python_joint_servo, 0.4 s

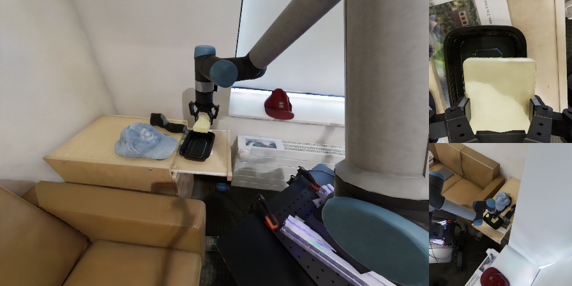R joints -183 -59 106 -137 -90 42, 597 101 126, 1 0 -100, -71 -71 -1, 54. Camera 73 411 500, 62 -45 -64, -55 -83 5
arm.servo_j([-3.196, -1.034, 1.843, -2.387, -1.570, 0.733])
arm.gripper.move(0.054)

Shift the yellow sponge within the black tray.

arm.servo_j([-3.178, -0.964, 1.835, -2.443, -1.570, 0.749])
arm.gripper.move(0.015)
